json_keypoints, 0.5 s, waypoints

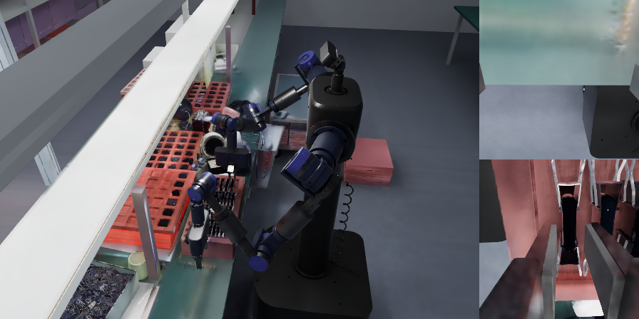R 375 -81 32, 0 0 -100, 100 -1 0, 16. L 405 469 71, -1 -2 -100, 0 -100 2, 90. Camera 108 1551 1277, 12 -82 -56, -99 -14 0
{"right": {"points": [374.5, -80.2, 151.5, 356.5, -80.5, 31.5, 392.6, -80.7, 31.5]}, "left": {"points": [406.9, 471.3, 190.9, 405.4, 414.3, 71.9, 404.9, 523.8, 69.9]}}

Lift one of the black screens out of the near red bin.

{"right": {"points": [374.0, -78.7, 135.8, 356.2, -79.3, 15.8, 391.7, -79.3, 15.8]}}
